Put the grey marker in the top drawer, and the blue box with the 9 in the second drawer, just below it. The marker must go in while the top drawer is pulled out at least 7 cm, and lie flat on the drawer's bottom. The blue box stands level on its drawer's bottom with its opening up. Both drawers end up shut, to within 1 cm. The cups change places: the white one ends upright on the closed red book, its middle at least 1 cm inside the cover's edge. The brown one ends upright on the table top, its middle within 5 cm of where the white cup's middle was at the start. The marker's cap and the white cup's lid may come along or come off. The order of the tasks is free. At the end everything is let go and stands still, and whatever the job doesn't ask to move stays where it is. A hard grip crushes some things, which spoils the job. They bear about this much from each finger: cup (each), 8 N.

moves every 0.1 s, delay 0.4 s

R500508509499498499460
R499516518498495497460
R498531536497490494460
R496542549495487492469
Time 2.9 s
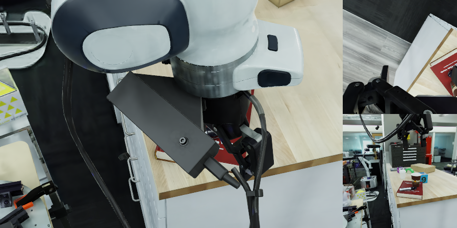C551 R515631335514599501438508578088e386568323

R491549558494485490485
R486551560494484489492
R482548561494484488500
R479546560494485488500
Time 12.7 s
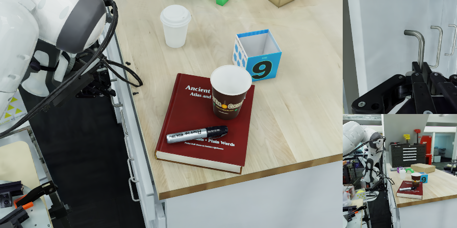C551 R451751469560580510422560483008e446607395

R442501487494502511492
R453501490495502509492
R463501492496502508492
R478501495497501505492
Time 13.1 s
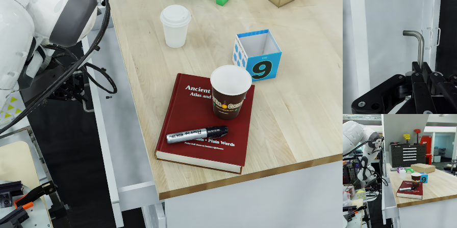C551 R433751465551586503416551481008e443606396

R490501497498501503492
R497501499
hold
hold
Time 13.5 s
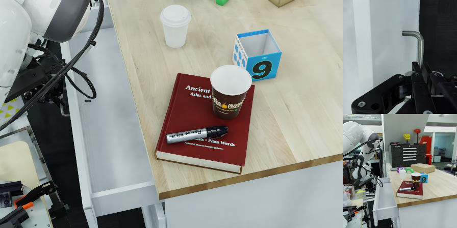C551 R418751461544590498412543480008e440606397

R500500499499500501514
R500500500500500500511
R500500500500500500511
hold
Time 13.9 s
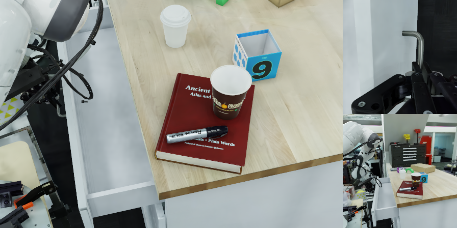C551 R417751461544590498412542480008e440606398

R498489501
R493478502
R487459497502505500500
R484442492503510500500
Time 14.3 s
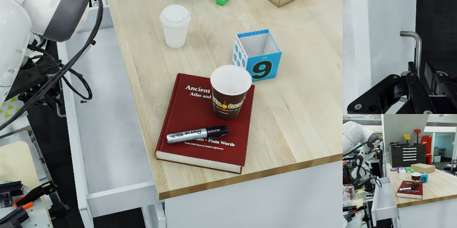C551 R417751461543590498411542480019e440606398

R485426480506520501500
R492416470508528500500
R504414459510532499500
R512416453511533499500
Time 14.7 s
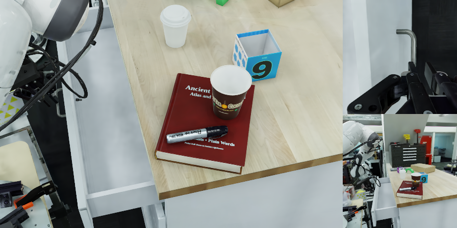C551 R411745461539592495409538485019e439601394

R523426451510528498500
R529449459508519495500
R533471464505511492500
R530481472504507492500
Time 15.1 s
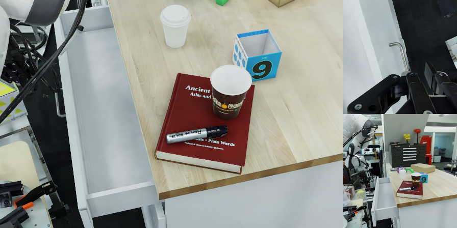C551 R405724454530595489406531510019e435588383

R527479482505506493500e509492465
R533469476505507496525e561505450
R540456469506508500525
R546450463507507504523
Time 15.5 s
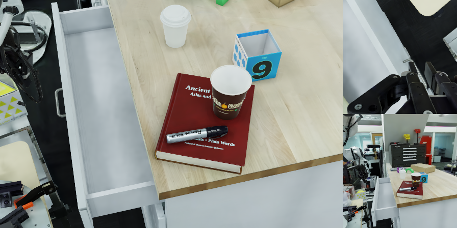C551 R409708440527596487410529532019e423571360

R548449459509505506510
R552453457510505506500
R554458455510505505500
R560463459510507504500
